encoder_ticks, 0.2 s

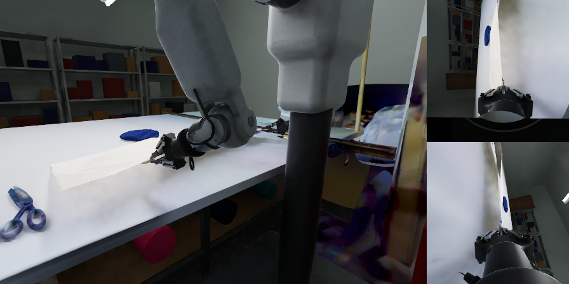R joints 6 25 -127 98 -6 -9 71, 363 -248 72, 81 54 -23, 27 0 96, 9. L joints 36 3 91 -116 -12 21 -77, 206 467 99, 89 16 -42, -40 -15 -90, 9. Camera -350 724 297, 73 -64 -24, -66 -75 0
2114,2338,606,3167,1981,1943,2860,9,2456,2082,3081,731,1912,2284,1169,9

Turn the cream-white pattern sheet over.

2077,2364,620,3138,2001,1934,2869,0,2470,2022,3086,805,1884,2227,1153,0
